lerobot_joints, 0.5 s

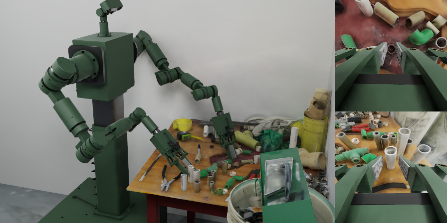R joints 136 -78 1 97 -4 -96 -81, 524 -248 51, 75 -19 -63, -25 -97 0, 39. L joints -140 -118 127 -29 -6 59 -16, 660 55 4, 37 -21 -90, -48 -88 0, 22. Camera 951 -1675 871, -32 88 -34, 94 35 0
{"right_j1.pos": 136.3, "right_j2.pos": -77.7, "right_j3.pos": 1.1, "right_j4.pos": 97.5, "right_j5.pos": -3.8, "right_j6.pos": -96.5, "right_j7.pos": -81.1, "right_grip.pos": 46, "left_j1.pos": -139.7, "left_j2.pos": -118.2, "left_j3.pos": 126.9, "left_j4.pos": -28.8, "left_j5.pos": -6.0, "left_j6.pos": 58.9, "left_j7.pos": -15.5, "left_grip.pos": 26}

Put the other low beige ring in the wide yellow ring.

{"right_j1.pos": 136.5, "right_j2.pos": -78.1, "right_j3.pos": 1.6, "right_j4.pos": 100.0, "right_j5.pos": -3.6, "right_j6.pos": -99.5, "right_j7.pos": -81.9, "right_grip.pos": 48, "left_j1.pos": -137.7, "left_j2.pos": -116.8, "left_j3.pos": 127.0, "left_j4.pos": -38.6, "left_j5.pos": -5.2, "left_j6.pos": 66.4, "left_j7.pos": -15.7, "left_grip.pos": 19}
